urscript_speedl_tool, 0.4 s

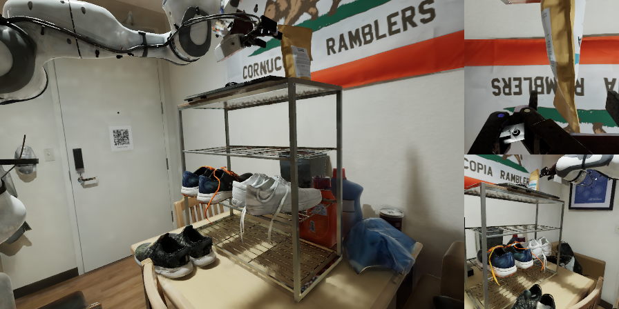R 147 -276 775, 84 19 51, -52 -1 86, 73. Camera 514, -1 12 99, 100 6 0

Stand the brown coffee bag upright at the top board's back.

speedl(in_tool([0.000, 0.000, 0.000, -0.02, 0.00, 0.02]), a=5)
rq_move(40)
